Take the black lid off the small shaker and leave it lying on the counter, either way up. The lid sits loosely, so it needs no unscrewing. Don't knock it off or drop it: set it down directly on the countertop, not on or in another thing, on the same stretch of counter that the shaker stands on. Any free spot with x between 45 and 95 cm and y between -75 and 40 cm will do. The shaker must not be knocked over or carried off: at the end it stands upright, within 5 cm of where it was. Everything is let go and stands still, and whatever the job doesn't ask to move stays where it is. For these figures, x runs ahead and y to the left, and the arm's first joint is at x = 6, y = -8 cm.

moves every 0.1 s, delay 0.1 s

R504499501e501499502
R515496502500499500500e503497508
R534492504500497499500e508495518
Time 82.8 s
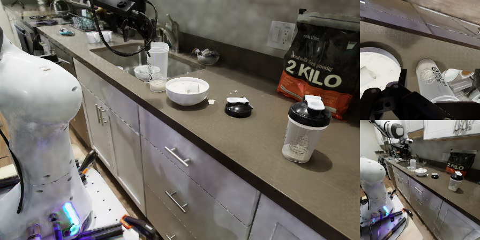C531 R464555451498596527417483553088e414467329

R558488505499495498500e514492529
R584485504499493498500e523489541
R605485498497492498500e533489550
R623487488496491498500e544490554
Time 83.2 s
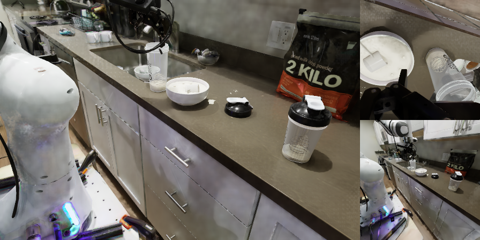C531 R484551451500596529414485549088e418465336

R637489475495491497500e554493555
R601494480495492498500e544496541
R605497469495492498500e549499538
R613499454494491498500e555503534
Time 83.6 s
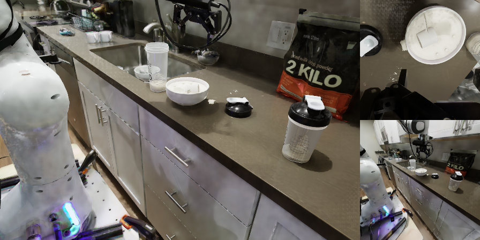C531 R519549443502596527411489544088e430464347

R630500431493490497500e564507531
R599501443494493498500e551507523
R598505432494493499500e555511519
R594508424493492498500e556514514
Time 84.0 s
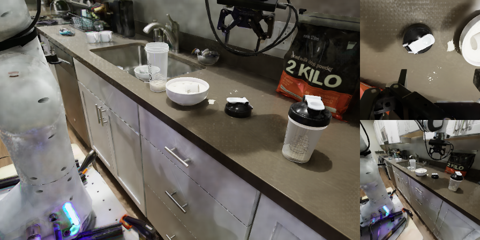C531 R552549423504597523408494539088e444465353

R596509408492491498500e559517509
R570507429494493499500e546514506
R561508430494494500500e545515502
R551507437494493501500e540515499
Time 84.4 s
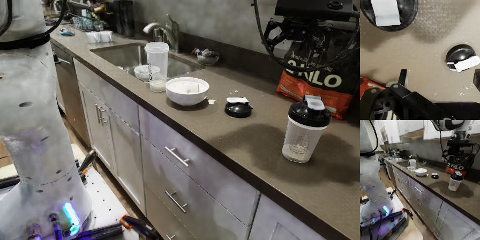C531 R576552398506598518406499535088e457468355

R544506441494494501500e536515498
R533504453496495501500e529512497
R520502472497496501500e519509499
R509499488498497501500
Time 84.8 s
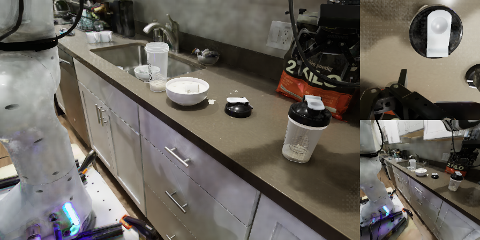C531 R586555382506599515405501532088e464471354

R503497497498497501500
R500497498498497501500
R499497498498498501500
R499498498498498502500
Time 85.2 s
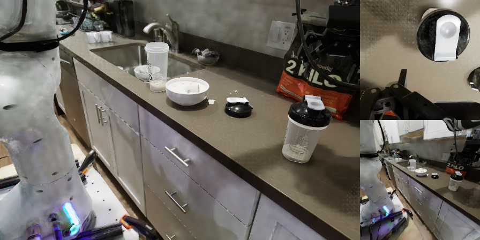C531 R587554382505599515405501531088e466472354

R500498498
hold
hold
hold
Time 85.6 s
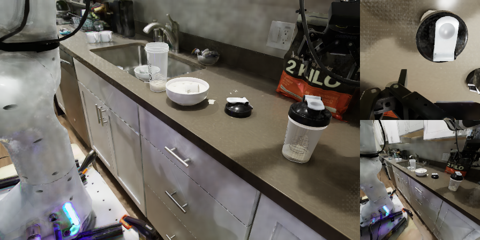C531 R587554382504599514405500530088e466472354

hold
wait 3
R495509500
R492517501
R490522501500501499500
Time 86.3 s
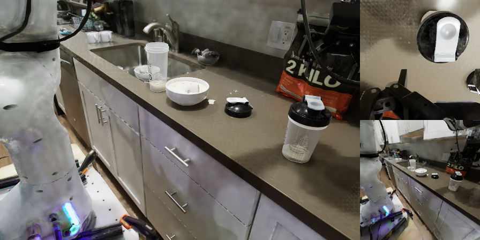C531 R587555382503599513404499530088e467473355

R491524502
R494522502501502498500
R495518502501502497500
R496515502501502497500
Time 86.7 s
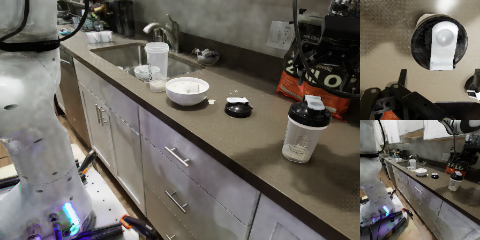C531 R585561382502599513405498530088e467473355

R497513503501502497500
R497510503501502497500
R498509503501502497500
R499510503501502497500
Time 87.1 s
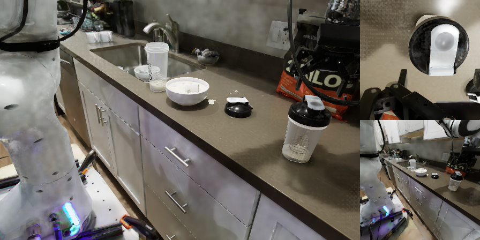C531 R584564382502599513405498530088e467473355

R499509503501502497500
R500507503501502497500
R500506502501502497500
R500505502501502497500
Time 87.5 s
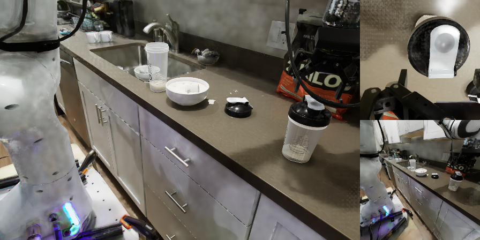C531 R584565382502599512405498530088e467473355

R500504502501502497500
R500504502502502497460
R499503502501502498460
R497501502501502499460
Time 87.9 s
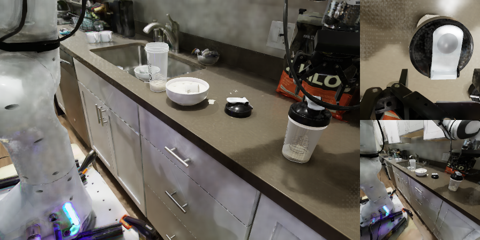C531 R585567382504599512405500530075e467473355

R497499503501502499460
R497497502501502500460
R497497502501501500460
R498497501501501500460
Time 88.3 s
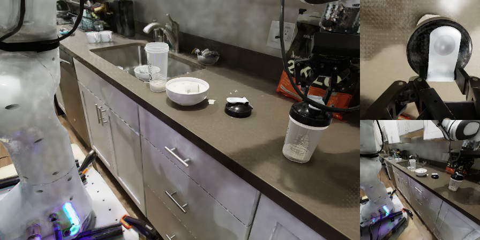C531 R584567382505599513405500531042e466472355

R499499501501500500460
R500500501501500500460
R501500501501500500460
hold
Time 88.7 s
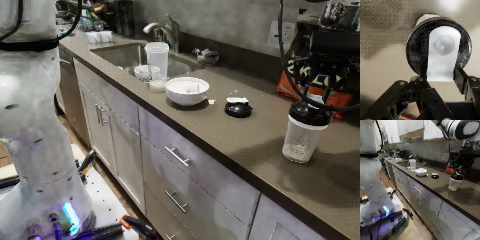C531 R584566383505599513405500532042e466472355

hold
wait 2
R499492499
R496484499
R495473498
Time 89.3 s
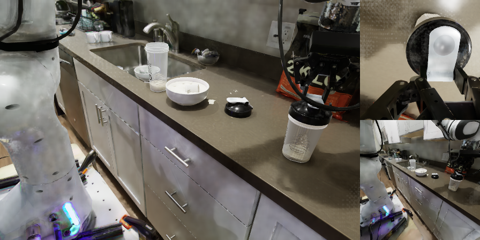C531 R584565383505599514405501532042e465471355

R494464498
R494471498
R495480498
R497491497499500503490
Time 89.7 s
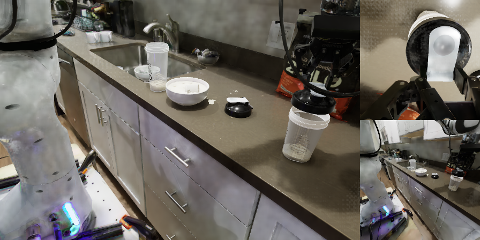C531 R583557383508599515405503531042e462470354

R498497497499500504490
R499499497499500504490
R501499497
R503500498
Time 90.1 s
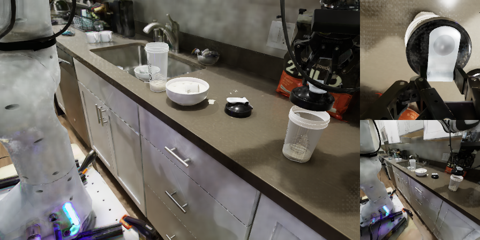C531 R582556383505599515405500531042e462470354

R504501499
R503502500
R502501500
hold
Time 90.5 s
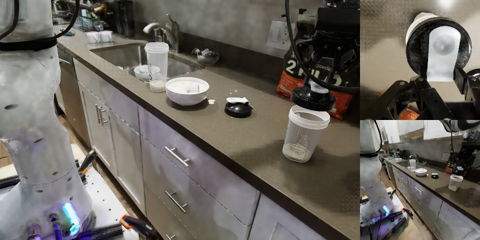C531 R583556382504599514405499531042e463470354

hold
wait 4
R488500506
R478500512
R466500520
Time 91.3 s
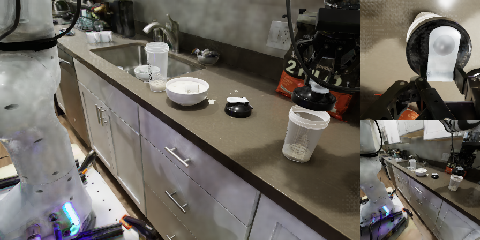C531 R582556383504599515405499532042e462470354

R455500525
R450499526
R460499518
R461502516499500497490
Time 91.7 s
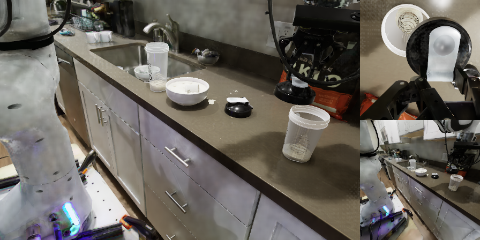C531 R571556392501599514405496531042e456468354

R461506516499500496490
R457509520500500496490
R466508516500500496490
R468515515500500496490
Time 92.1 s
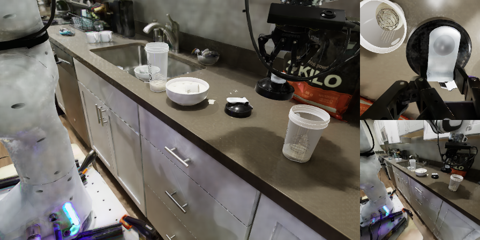C531 R561557398500599514405496531042e449466353

R469522513500501495490
R467530515500501496490
R471539513500500496490
R477544509500500496490
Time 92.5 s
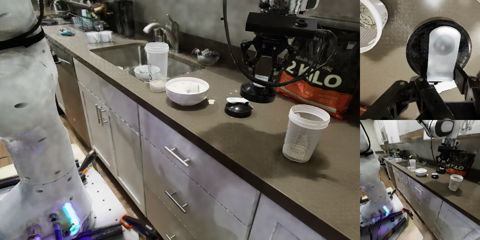C531 R554564403501599513405497531042e446465353

R482547506500500496490
R488535503501501496490
R493536502501501496490
R497538502501500497490
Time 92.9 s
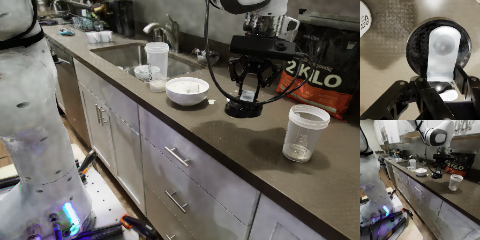C531 R549576404502599513405498531042e446465354

R499542502501500497490
R499538503
R500534504502500497490
R500528504502500497490
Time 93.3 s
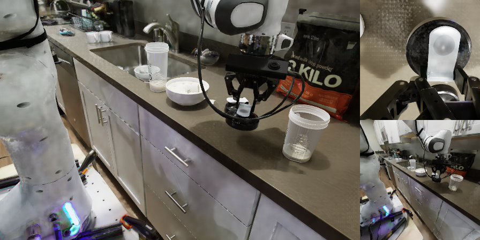C531 R549587403502599512405498532042e450466356

R499523504502499497490
R499519504502499498490
R499516505503499498490
R499513505503499497490
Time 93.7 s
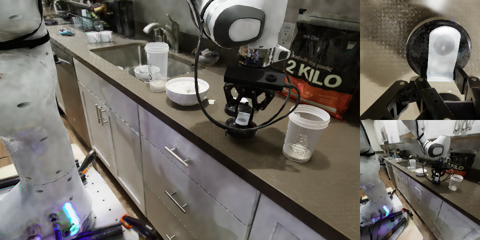C531 R549593403502599511405498532042e453467357

R499512505503499497490
R498512504503499497490
R498513504503499498490
R498512504503499498490
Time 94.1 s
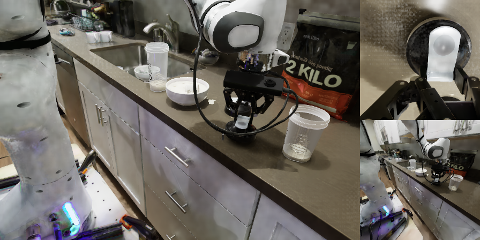C531 R549595403503599511406499533042e455468358

R498509504503498498490
R498506504503498497490
R499504504503498497490
R498503504502498497490
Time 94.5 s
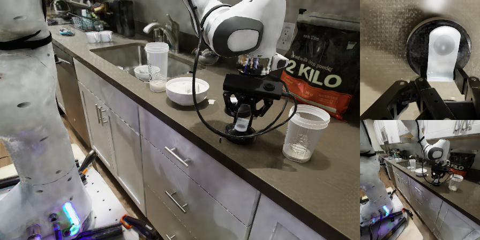C531 R549597403502599512406498533042e456468358

R498503504502498497490
R497503503502499498490
R497502501
R496502499
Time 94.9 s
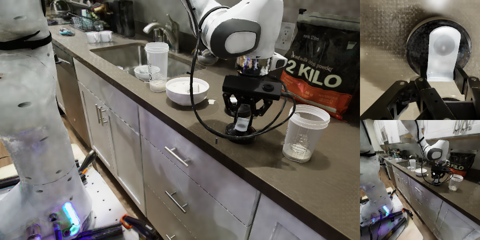C531 R550597405505599514405500532042e455468358

R496502498
R496502498
R496501498
R496501498
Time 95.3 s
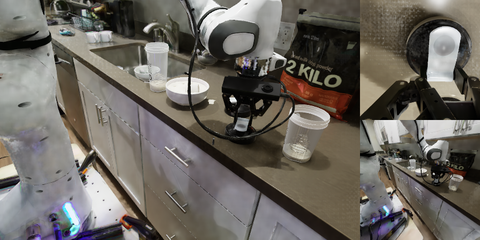C531 R550597405505599514405501532042e455468358

R497501498
R497501498
R498501498
R498501498
R498501498500500501540
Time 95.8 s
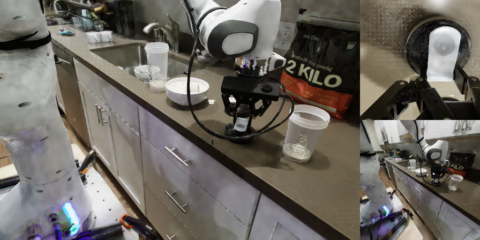C531 R549597405505599514405501532042e455468358

R498501498500500501540
R498501498499500501540
R502498500499500500539
R504485499500500500529
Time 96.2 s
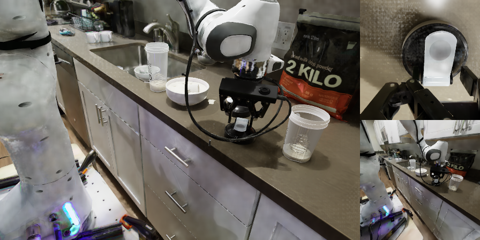C531 R547599404504599514405499532069e454468358

R505473498500500499519
R504451495500500499510
R503432493
R503442494
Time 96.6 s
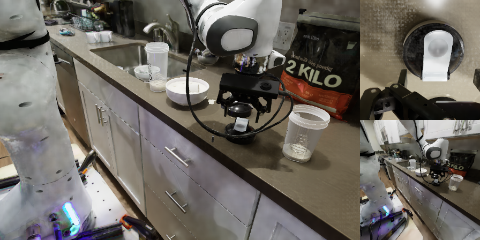C531 R547591403504599515405499532088e451467356

R503460494
R503480494
R504493495
R505498495
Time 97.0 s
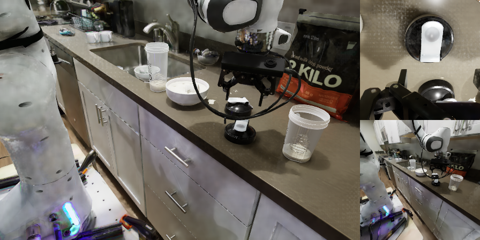C531 R547581403504599516405499532088e444465353

R505498495
R505498496
R505497497
R504497499
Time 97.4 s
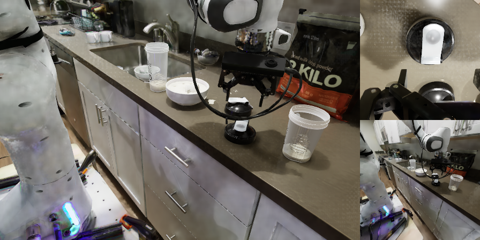C531 R547581402505599514405500531088e444465353

R504498501
R502499502
R501501502
R500501502
